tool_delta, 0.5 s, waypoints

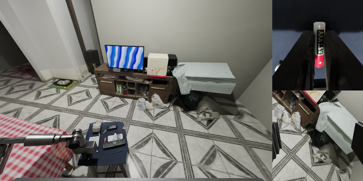R 516 59 269, -1 47 88, 77 -57 30, 72. L -362 812 285, -3 100 -5, -100 -4 -6, 9. Base. Camera 822, 0 58 81, 100 1 0

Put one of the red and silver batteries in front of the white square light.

R500500500500500500500 L498505501499501501495 B500500500
